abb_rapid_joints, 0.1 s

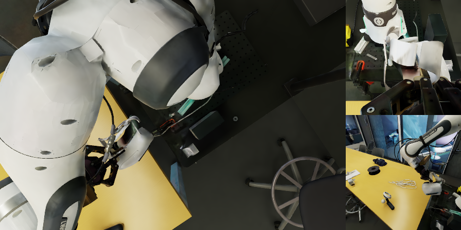R joints -16 8 32 -121 7 78 14, 303 127 296, -78 -4 -63, -4 100 -2, 5. Camera 129 131 997, -1 -2 -100, -85 53 0
MoveAbsJ [-16.0,7.6,31.8,-121.1,6.6,78.1,14.0], vmax, fine, tool0;
g_MoveTo 4.9;

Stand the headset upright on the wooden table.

MoveAbsJ [-17.5,18.7,28.4,-109.6,-4.8,72.5,6.7], vmax, fine, tool0;
g_MoveTo 0.0;
